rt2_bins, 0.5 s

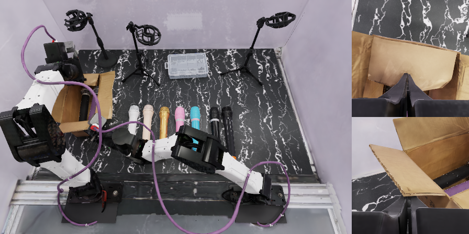R 204 337 137, 39 91 12, 92 -40 -1, 0. L 433 404 154, 67 17 -72, 24 -97 1, 0. Camera -131 -17 834, 49 2 -87, 1 -100 -2

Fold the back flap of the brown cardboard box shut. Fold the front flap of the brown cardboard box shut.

0 162 137 137 109 136 127 255 128 128 128 128 127 128 255
